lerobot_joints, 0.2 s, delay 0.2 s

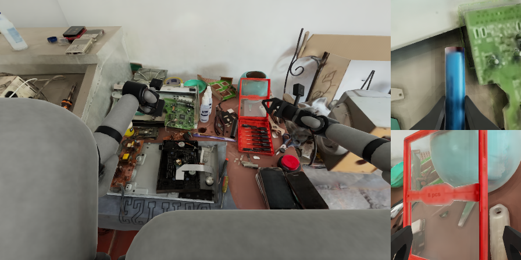R joints -28 46 -36 -73 79 1 -18, 670 -277 86, 87 40 -29, 24 -86 -46, 78. L joints -23 22 -13 -90 25 62 0, 655 219 61, 60 -7 -80, -23 -97 -9, 16. Torso joints 520. Base. Camera 61 60 556, 69 -1 -72, -1 -100 1
{"right_j1.pos": -28.4, "right_j2.pos": 45.7, "right_j3.pos": -36.1, "right_j4.pos": -72.7, "right_j5.pos": 78.6, "right_j6.pos": 1.0, "right_j7.pos": -17.9, "right_grip.pos": 87, "left_j1.pos": -23.0, "left_j2.pos": 22.4, "left_j3.pos": -13.0, "left_j4.pos": -89.8, "left_j5.pos": 25.4, "left_j6.pos": 61.7, "left_j7.pos": -0.4, "left_grip.pos": 18, "t1.pos": 520.0, "forward.pos": 0.0, "left.pos": 0.0, "turn_left.pos": 0.0}

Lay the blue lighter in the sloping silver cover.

{"right_j1.pos": -28.4, "right_j2.pos": 45.7, "right_j3.pos": -36.1, "right_j4.pos": -72.7, "right_j5.pos": 78.6, "right_j6.pos": 1.0, "right_j7.pos": -17.9, "right_grip.pos": 87, "left_j1.pos": -23.0, "left_j2.pos": 22.3, "left_j3.pos": -13.1, "left_j4.pos": -89.4, "left_j5.pos": 25.2, "left_j6.pos": 61.5, "left_j7.pos": -0.4, "left_grip.pos": 31, "t1.pos": 520.0, "forward.pos": 0.0, "left.pos": 0.0, "turn_left.pos": 0.0}
